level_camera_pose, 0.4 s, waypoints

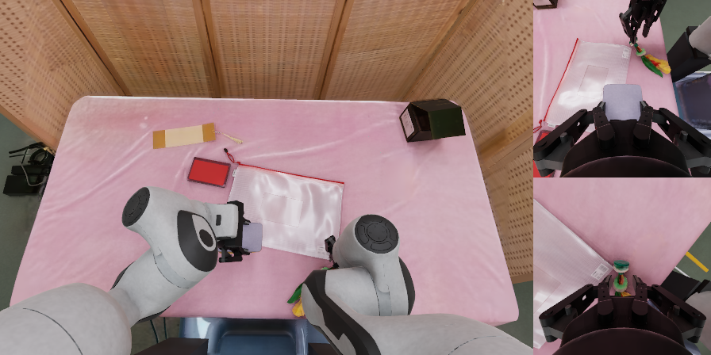R 199 797 64, 5 100 -8, 52 -9 -85, 42. L -45 739 129, 50 87 0, -1 0 -100, 57. Camera 862, 1 93 37, 100 -1 0
R550699266505600492552491415042 L489685282550587500499500400057

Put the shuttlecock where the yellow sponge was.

R550707266505600492553491415038 L489685282550587500499500400038
